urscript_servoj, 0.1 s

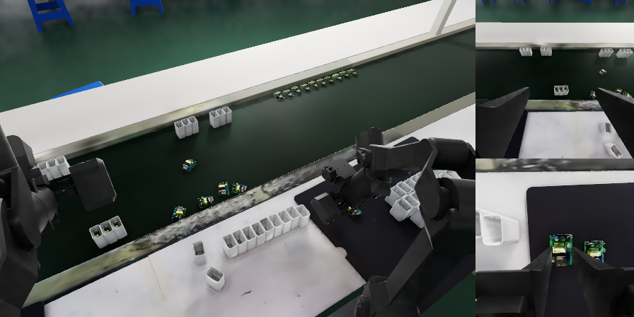R joints -37 94 45 -27 -11 -36, 260 -354 49, 30 1 -95, 0 -100 -1, 23. L joints 0 70 74 -44 0 0, 356 199 332, 77 0 -64, 0 -100 -1, 86. Camera -14 82 689, 61 -33 -72, -48 -88 0
servoj([-0.6459, 1.6425, 0.7888, -0.4782, -0.1900, -0.6222]) # right
rq_move(186) # right
servoj([-0.0086, 1.2285, 1.2974, -0.7658, -0.0049, 0.0036]) # left
rq_move(1) # left

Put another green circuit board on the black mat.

servoj([-0.6843, 1.6044, 0.7297, -0.4639, -0.2104, -0.6897]) # right
rq_move(200) # right
